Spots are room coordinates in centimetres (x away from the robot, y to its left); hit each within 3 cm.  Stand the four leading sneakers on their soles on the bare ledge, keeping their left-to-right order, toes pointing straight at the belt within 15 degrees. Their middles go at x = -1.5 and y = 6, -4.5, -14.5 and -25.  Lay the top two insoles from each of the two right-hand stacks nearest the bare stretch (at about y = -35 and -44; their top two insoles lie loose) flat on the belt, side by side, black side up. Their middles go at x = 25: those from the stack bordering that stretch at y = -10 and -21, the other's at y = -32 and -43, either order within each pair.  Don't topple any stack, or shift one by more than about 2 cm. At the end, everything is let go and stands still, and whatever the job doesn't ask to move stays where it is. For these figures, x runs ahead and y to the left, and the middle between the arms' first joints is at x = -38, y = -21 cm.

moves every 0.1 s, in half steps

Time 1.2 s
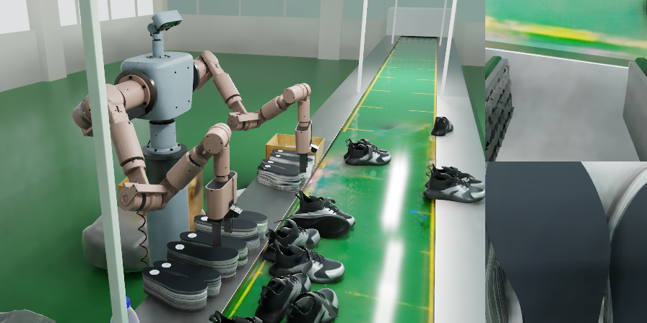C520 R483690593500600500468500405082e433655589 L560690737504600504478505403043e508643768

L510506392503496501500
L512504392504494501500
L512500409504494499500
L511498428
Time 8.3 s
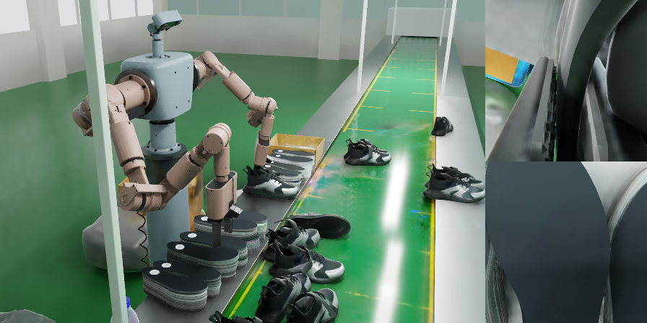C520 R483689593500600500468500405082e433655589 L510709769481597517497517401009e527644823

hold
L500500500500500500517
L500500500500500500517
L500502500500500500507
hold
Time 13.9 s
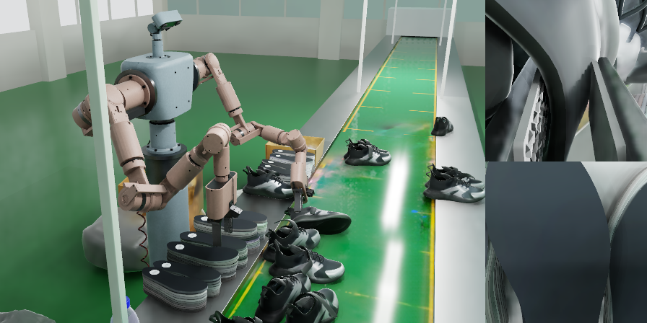C520 R483689593500600500468500405082e433655589 L549713685490548413475414456014e506665804

L502474512502500499486
L501466515501502497488
L501472515501500497492
L501476510500500500492
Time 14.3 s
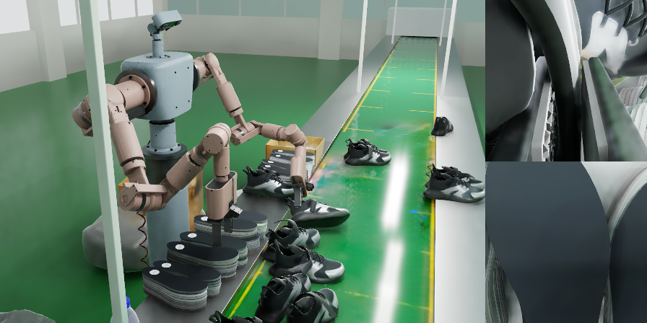C520 R483689593500600500468500405082e433655589 L549709688489550414475415454009e506665808

L502488506500502500493
L501496502
hold
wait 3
L501498504506502498493
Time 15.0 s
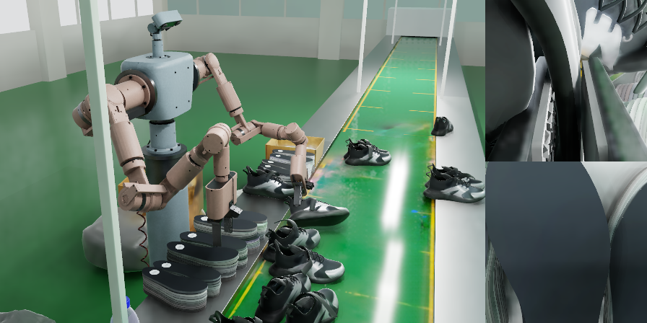C520 R483689593500600500468500405082e433655589 L549708689488550414475415453009e508664808

L501496510510504499493
L503492520522510496493
L506490530532516495493
L510480539542522492493
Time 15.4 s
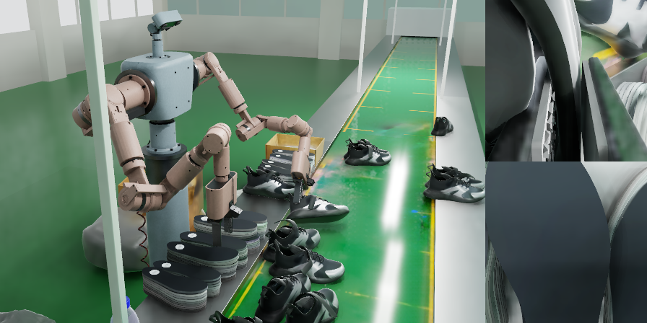C520 R483689593500600500468500405082e433655589 L549707694482566427469426441009e515656805

L510478545548524491493
L508476546550524491493
L503478544550524491493
L498484535542520492493
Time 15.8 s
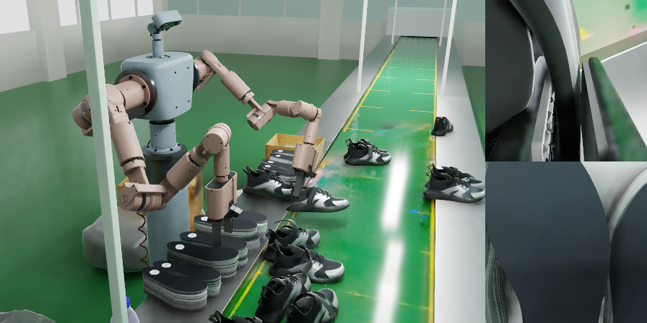C520 R483689593500600500468500405082e433655589 L550703705477588458454452425009e527638795

L494484525532516495493
L486490526524512496493
L482490528520510497493
L459498545527512497493
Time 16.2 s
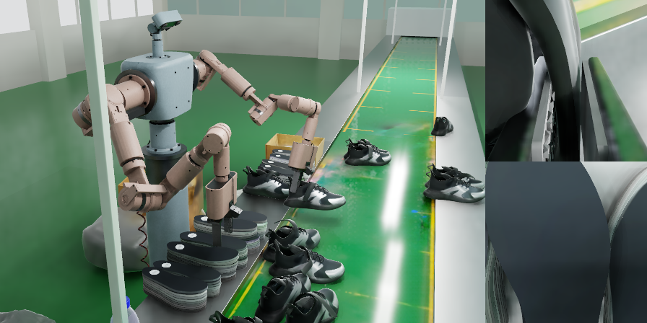C520 R483689593500600500468500405082e433655589 L546702711476595478446468422009e528631788

L437500556532516495493
L416506562532516495493
L403508562528514496493
L393510557516510498493e467574516
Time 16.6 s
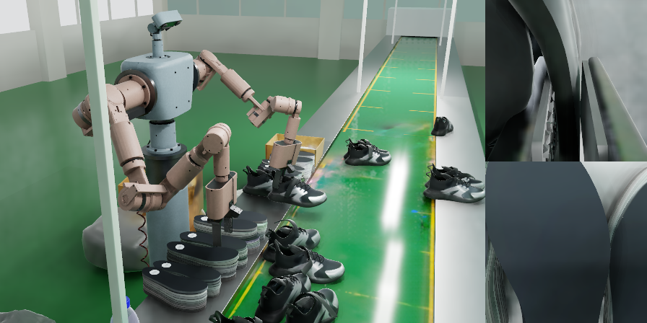C520 R483689593500600500468500405082e433655589 L528702723479598500437486423009e526635788

L391510552504504501493e458594530
L392512547
L393510546
L416512538e452568515
